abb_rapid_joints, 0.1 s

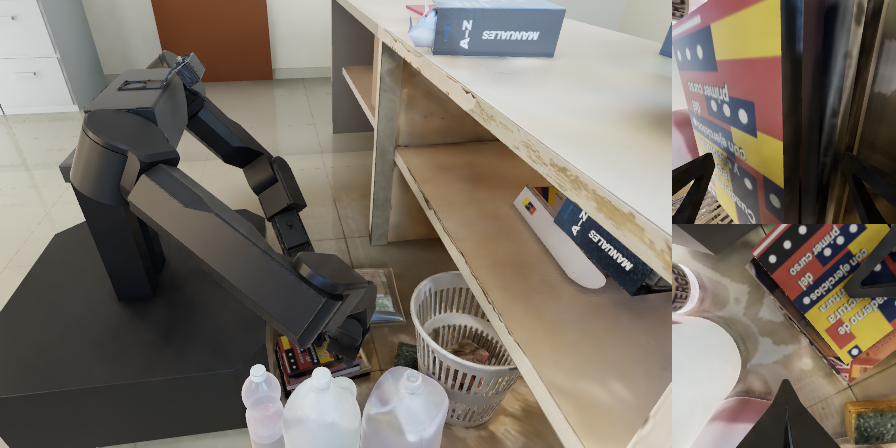R joints -62 35 108 -79 29 54 -22, 348 -228 -240, -23 11 -97, 51 86 -2, 0. L joints 36 -10 -96 61 -55 -15 14, 305 -89 -326, 2 -65 -76, -13 75 -65, 100. Camera 252 -850 573, 12 82 -56, 99 -14 0
T_ROB_R: MoveAbsJ [-61.6,35.1,108.4,-78.6,29.4,53.8,-21.9], vmax, fine, tool0;
T_ROB_R: g_MoveTo 0.0;
T_ROB_L: MoveAbsJ [36.2,-9.5,-96.2,61.1,-54.6,-15.1,14.3], vmax, fine, tool0;
T_ROB_L: g_MoveTo 99.7;

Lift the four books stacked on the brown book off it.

T_ROB_R: MoveAbsJ [-61.6,34.7,108.6,-78.2,30.0,53.6,-22.2], vmax, fine, tool0;
T_ROB_L: MoveAbsJ [36.2,-9.8,-96.3,61.0,-54.7,-14.7,14.6], vmax, fine, tool0;
T_ROB_L: g_MoveTo 100.0;
